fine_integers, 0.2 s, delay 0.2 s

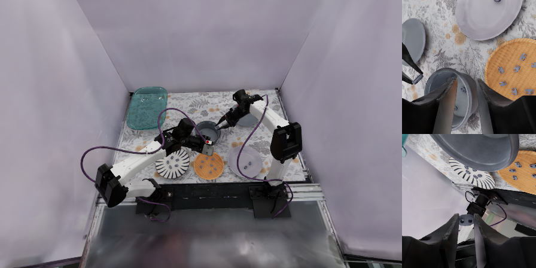R 320 -51 181, 0 66 -75, -66 -56 -49, 19. L 192 4 210, 4 -84 -54, -82 28 -50, 26. Camera -179 38 941, 51 1 -86, -2 -100 -2
32005,-5118,18148,-22920,8723,3214,1948,19179,399,21022,11526,-21507,12066,2629

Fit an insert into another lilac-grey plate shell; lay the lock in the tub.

35824,-4091,15397,-26556,7512,-1246,0,17787,1151,18348,8834,-25267,9670,2619
